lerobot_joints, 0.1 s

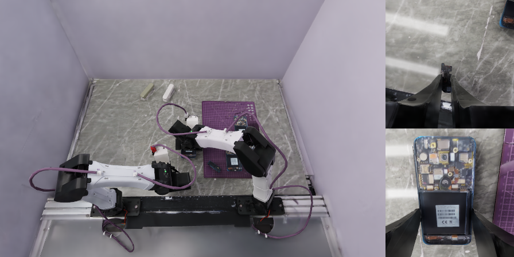R joints 54 111 74 -33 25 51, 281 0 38, 54 1 -84, -1 -100 -2, 71. L joints -82 82 52 -65 -44 -95, 120 110 94, 67 15 -72, 21 -98 -1, 14. Camera -181 10 954, 52 -3 -85, -1 -100 3
{"right_j1.pos": 53.7, "right_j2.pos": 111.1, "right_j3.pos": 73.6, "right_j4.pos": -32.7, "right_j5.pos": 25.2, "right_j6.pos": 50.6, "right_grip.pos": 83, "left_j1.pos": -81.9, "left_j2.pos": 81.7, "left_j3.pos": 51.7, "left_j4.pos": -65.2, "left_j5.pos": -43.6, "left_j6.pos": -94.7, "left_grip.pos": 16}

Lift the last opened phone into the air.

{"right_j1.pos": 53.6, "right_j2.pos": 113.5, "right_j3.pos": 73.0, "right_j4.pos": -32.6, "right_j5.pos": 24.1, "right_j6.pos": 50.3, "right_grip.pos": 35, "left_j1.pos": -81.9, "left_j2.pos": 81.7, "left_j3.pos": 51.7, "left_j4.pos": -65.2, "left_j5.pos": -43.6, "left_j6.pos": -94.7, "left_grip.pos": 0}
